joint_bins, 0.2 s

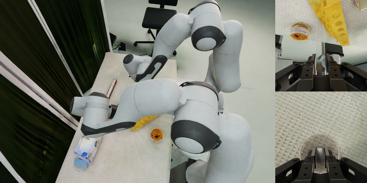R joints 17 21 -14 -136 -4 141 112, 431 -261 29, -27 -14 -95, -47 88 0, 14. L joints -31 28 22 -104 -33 82 -65, 431 54 189, -71 -31 -64, 40 -92 0, 19. Camera 319 378 1002, 12 -51 -85, -97 -24 0

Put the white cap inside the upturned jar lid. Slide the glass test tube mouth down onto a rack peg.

128 128 128 128 128 128 128 1 128 128 128 128 128 128 128 1
